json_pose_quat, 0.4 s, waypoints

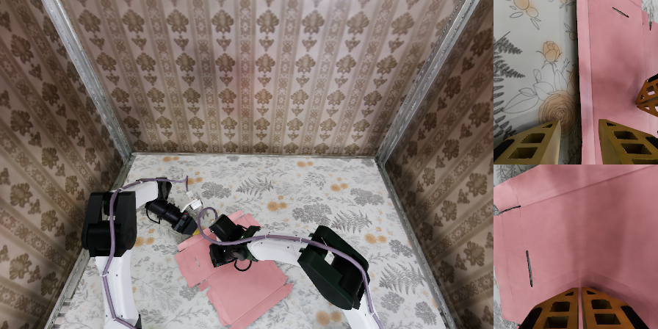R 268 119 15, 15 49 -86, 45 -81 -38, 0. L 361 201 26, -13 -69 -71, -67 -46 58, 26. Camera -81 7 856, 67 2 -74, 3 -100 0
{"right": {"position": [0.268, 0.119, 0.015], "rotation": [0.232, -0.941, -0.206, -0.132], "gripper": 0.000}, "left": {"position": [0.361, 0.201, 0.026], "rotation": [0.374, 0.852, -0.359, 0.081], "gripper": 0.026}}

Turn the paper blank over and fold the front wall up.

{"right": {"position": [0.268, 0.107, 0.003], "rotation": [0.207, -0.950, -0.201, -0.121]}, "left": {"position": [0.354, 0.200, 0.024], "rotation": [0.395, 0.848, -0.347, 0.063]}}
